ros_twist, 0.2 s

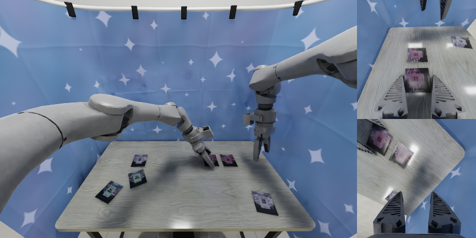R 357 -396 114, -20 -14 -97, 56 -83 0, 97. L 418 -165 21, -1 -56 -83, -100 2 0, 95. Base. Camera -120 23 597, 87 -1 -50, -1 -100 0

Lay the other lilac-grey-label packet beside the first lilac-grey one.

right_twist: {linear: {x: 0.000, y: 0.000, z: 0.000}, angular: {x: 0.00, y: 0.00, z: 0.00}}
right_gripper: {position: 0.098}
left_twist: {linear: {x: -0.053, y: -0.039, z: 0.106}, angular: {x: 0.03, y: -0.01, z: -0.02}}
left_gripper: {position: 0.097}
cmd_vel: {linear: {x: 0.000, y: 0.000}, angular: {z: 0.00}}
